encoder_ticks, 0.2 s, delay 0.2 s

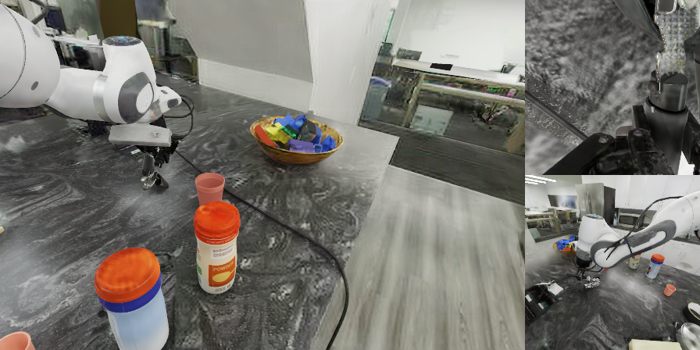R joints 10 44 16 -74 -13 136 -6, 767 310 64, 28 15 -95, -53 85 -3, 25. Camera 307 -281 462, 75 40 -52, 52 -85 9
2162,2545,2232,1206,1903,3591,1977,25

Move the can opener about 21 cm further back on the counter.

2179,2570,2215,1237,1883,3583,1987,0
